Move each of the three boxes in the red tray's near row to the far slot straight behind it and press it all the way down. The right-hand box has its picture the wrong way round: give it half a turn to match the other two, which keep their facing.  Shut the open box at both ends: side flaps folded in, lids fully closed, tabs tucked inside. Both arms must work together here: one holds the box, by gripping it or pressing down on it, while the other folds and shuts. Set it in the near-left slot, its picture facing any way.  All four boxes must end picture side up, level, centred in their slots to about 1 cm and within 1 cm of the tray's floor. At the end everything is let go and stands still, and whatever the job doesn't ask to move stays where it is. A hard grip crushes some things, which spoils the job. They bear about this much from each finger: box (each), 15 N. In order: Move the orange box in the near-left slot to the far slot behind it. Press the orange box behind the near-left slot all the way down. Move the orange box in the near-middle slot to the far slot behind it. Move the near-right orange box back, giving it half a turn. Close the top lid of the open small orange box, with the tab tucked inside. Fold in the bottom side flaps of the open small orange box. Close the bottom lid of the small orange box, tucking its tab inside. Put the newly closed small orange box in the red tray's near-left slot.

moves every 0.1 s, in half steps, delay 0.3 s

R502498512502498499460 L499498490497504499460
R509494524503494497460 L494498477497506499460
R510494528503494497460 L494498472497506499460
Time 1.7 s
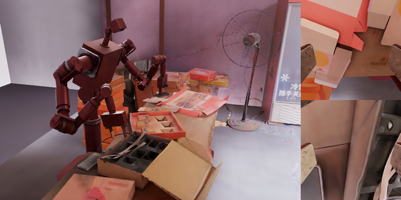C519 R457682603522597492590477464074e393658585 L524680796497600502466501406074e494660828

R510494528503494497462 L494496472495508498462e510490511
R510494528503494497480 L495496474495508498480e513488519
R510494528503494497500e513514523 L496496476497508499500
R509494526503496497500e511514524 L496496476497506497500
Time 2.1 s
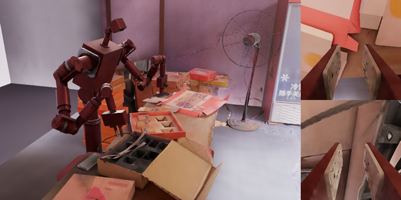C519 R457681607523597495591477465010e394659587 L524679792498600500462500408011e494660826

R508496527505496496500 L495498474495506498500
R508498527502494495500 L495498474496506499500e510490509
R510498528502494495500 L494498472497508499500e513488512
R510496528505494496500 L495498474497508497500
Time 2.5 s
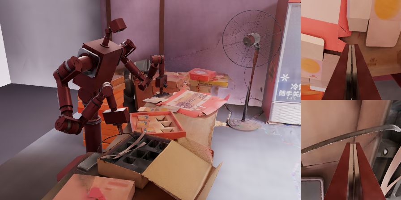C519 R459680613525597499591476467000e397661591 L523679787499600498456498410000e496658827

R508496529503494497500 L495498474495506498500
R508496529503494497500 L495500474495506498500
R509496526503494497500e513510523 L493500475497508499500
R509496526503494497500e511512524 L493498475497508499500e509492501
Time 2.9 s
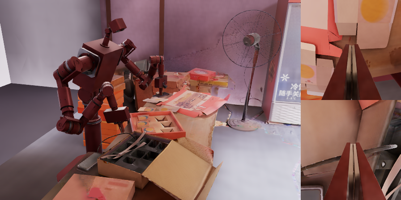C519 R460680618528596503592475469000e398662594 L522679782500600496451496413000e498657828

R510498528503494497500 L495498474495506498500e510490505
R510498528503494497500 L495500474495506498500
R508498529505494496500 L494500472497508497500
R508498529504494494500 L494498472497508497500
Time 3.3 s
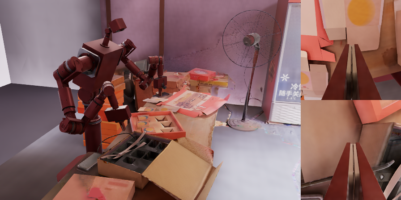C519 R462680624529595506592474471000e400664598 L521678776501600493446495416000e498656826

R508496529502494495500 L494498472496508499500
R509496526503496497500 L496500476496506499500
R509498526503496497500 L496500476497506497500
R510498528503494497500 L494500472497508497500
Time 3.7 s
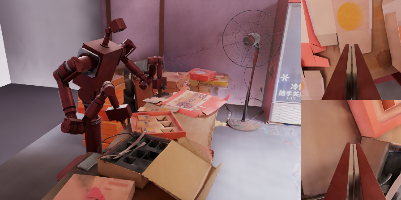C519 R463680630531594510592472473000e401666600 L520678771503600491441494420000e499656825

R508498529503494497500e508510527 L494500472496508499500
R508498529502494495500e506510528 L494500472496506499500
R509498531503494497500 L494500472495506498500
R509498531503494497500 L494500472495508498500
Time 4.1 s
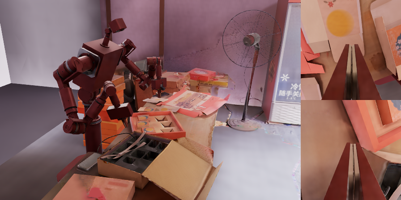C519 R465680636532594514593472475000e402667604 L519679766503599488436493423000e499656823

R509498526503494497500 L494500477497506499500
R509498526503494497500 L493500475497506499500
R508498529504494494500 L494500472495508498500
R508498529504494494500 L494500472495508498500
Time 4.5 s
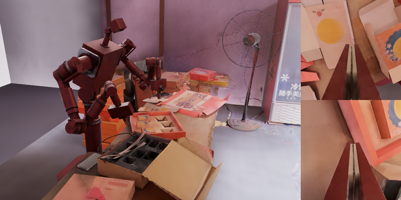C519 R466680642534593517593471477000e403668608 L518679761504599485432492427000e499656821

R508500529503494497500 L494500472497506499500e492506477
R508498529503494497500 L494500472497506499500e491508476
R508498529503494497500 L492500473495508498500
R509498526503494497500e502506525 L494500477495508498500
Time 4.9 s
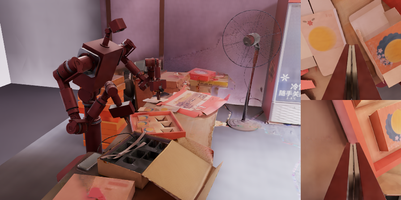C519 R468680647535591522593469479000e403669611 L517679755505598482427491432000e499656818

R509498526502494495500e501506525 L496500476496506499500
R508500529502496495500 L495500474496506499500
R508500529503494497500 L494500472497508497500
R508498529503494497500 L494500472497508497500
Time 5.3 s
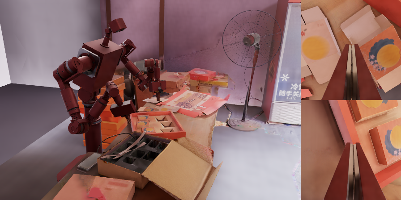C519 R469680653536590525593468481000e403670615 L516679750505598480424491436000e498656815

R508498529502494495500 L494500472496506499500e491506480
R508500529504494494500 L494500472496506499500e489506481
R508500527503494497500 L493502475496506499500
R508500527503494497500 L493502475495506498500
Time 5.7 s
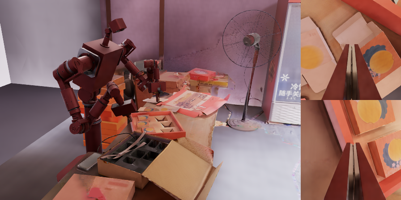C519 R470680659537588529593466483000e403671618 L515680745505597477420491441000e498656813

R510498528503494497500 L492502473497508497500
R510498528503494497500 L494500472497508499500
R508498529504494494500 L495500474496506499500
R508500529504496494500 L495500474495508498500
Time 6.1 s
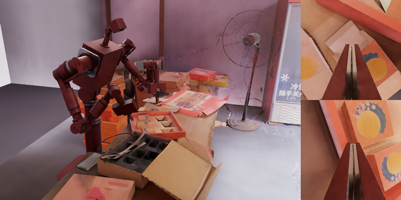C519 R472680664538587533592465485000e403672621 L514680739505597474416490446000e497657810

R508502529503494497500 L492502473495508498500
R508500527503494497500 L493502475497506499500
R508498527502494495500 L493502475497506499500
R508500529502494495500 L495502474496506499500
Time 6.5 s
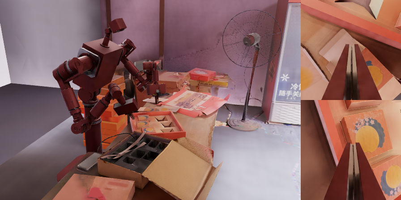C519 R473681670539585536592464486000e402673623 L513681734505596472413490452000e497657808

R508500529503494497500 L494502472496508499500
R508500529503494497500 L494502472495508498500e489504483
R508500529502494495500 L494500472495508498500e489504483
R508500529504494494500 L492502473496506499500
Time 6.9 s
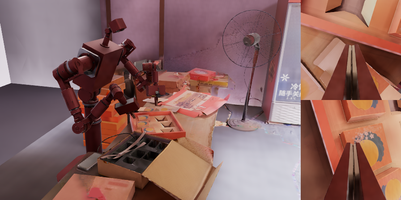C519 R475681676539583540592462488000e402673626 L512682729504595469411490456000e497657806

R507500525503496497500 L493502475497506499500
R507502525503496497500 L493502475497506499500
R508502529502494495500 L493502475496508499500
R508502529502494495500 L495502474495508498500
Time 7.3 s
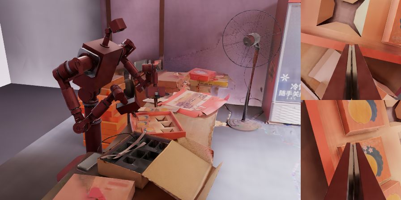C519 R476682681540581544591460490000e401674628 L511682724504594467408490462000e496657803

R508502529505494496500 L495504474495506498500
R508502529505494496500 L494504472496506499500
R508502527503494497500 L493502475497506499500
R507502525502496495500 L494502477497506499500
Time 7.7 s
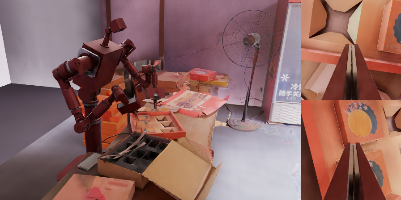C519 R478683687540579547591459491000e401674631 L510683718503593464406491468000e496657802

R504500516 L496500484
R503500514501496497500 L495500487497504499500
R506502517 L495502485497506499500
R506502517501496497500 L496504484
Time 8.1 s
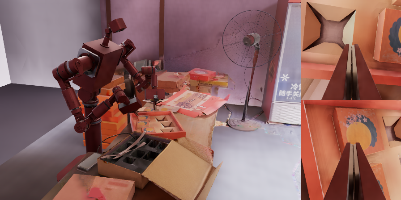C519 R479684692541576550590457492000e400675633 L510684714503593462404492472000e495656800

R505502515501496497500 L496504484497502499500
R505502513501496497500 L495502487496504499500
R505500513 L496502489e508496504
R504500511501496496500 L496502489498502501500e509494501
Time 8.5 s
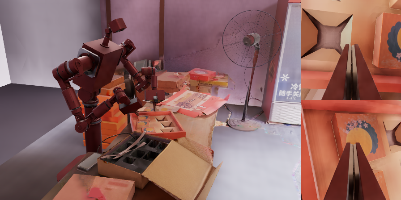C519 R479685695540576552590457493000e400675634 L509685711502592461403492476000e495656799

R504500511 L499500490
R503500509 L497500492497502499500
R503500509501498497500 L497500492
R503500508 L497500492500502500500
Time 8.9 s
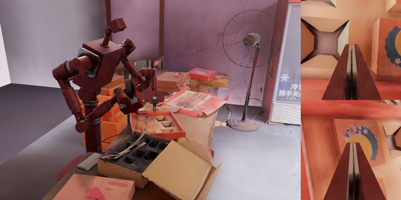C519 R480685697540574553590456494000e400675635 L509686709502591460403492478000e496655799

R503500508 L497500491
R503498508501496497500 L497498492498502501500
R502498506 L498498494
R502500506 L498500494
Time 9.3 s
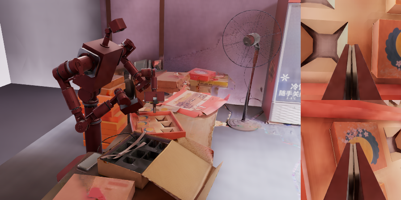C519 R480686699540574554589456494000e399675635 L509687708502591459402493480000e496655799

R502500506 L495500493
R502498506 L498498494497502499500
R504498505 L498498494e508494504
R504498505 L495500493e509494501
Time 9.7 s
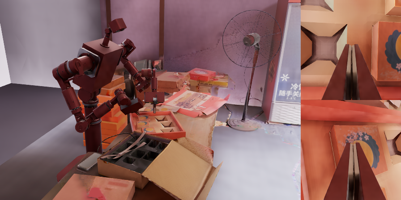C519 R481686700540573555589455494000e399675636 L509687707501591459402493481000e496655798

R502498506501498497500 L498500494
R502498506 L498498494
R502500506 L498498494498502501500
R504498505 L498500494
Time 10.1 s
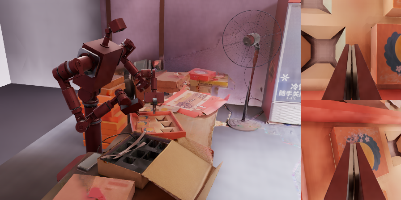C519 R481686701540573555589455494000e399675636 L508687706502591458402494483000e497654799

R502498506499496498500 L498498494
R501498504 L497498497
Re496500508
Re496500508
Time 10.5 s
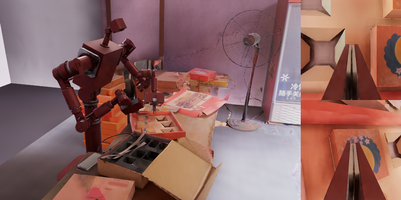C519 R481687702540573556589455495000e399675636 L508688705501591458402493483000e497654799

hold
hold
hold
hold
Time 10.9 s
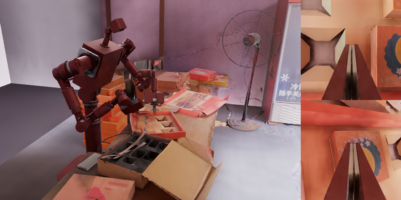C519 R481687702539572557589455496000e399675637 L508688705501591458402493483000e497654799

R499500498 L497500499
R497502499 L497502499
R497502499 L497504499
R497502499 L496502499
R496502499 L496502499
R496504499 L496504499
R497504499 L497504499
